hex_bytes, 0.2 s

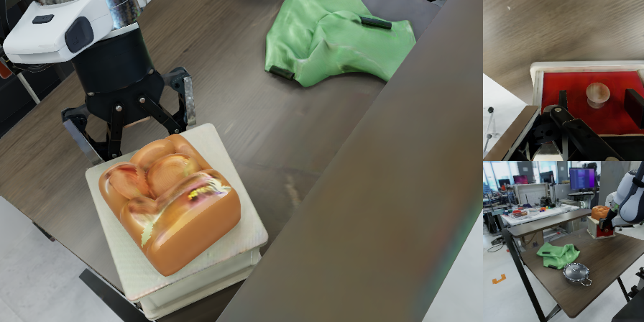R -102 499 245, 21 87 -46, 91 0 42, 61. Camera 562, 0 89 45, 100 0 0

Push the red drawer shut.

8037FD8198007FE7F34FB
